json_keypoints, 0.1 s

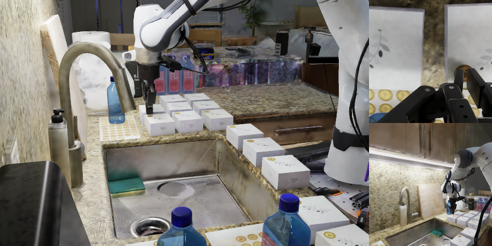R 453 -466 66, 1 0 -100, 15 99 0, 5. Camera 875 772 459, -39 -87 -32, -91 41 0
{"arm": {"points": [452.2, -465.5, 185.9, 450.8, -478.5, 65.9, 454.7, -453.4, 65.9]}}

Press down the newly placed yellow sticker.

{"arm": {"points": [452.8, -465.9, 177.9, 450.8, -478.2, 57.9, 454.6, -453.5, 57.9]}}
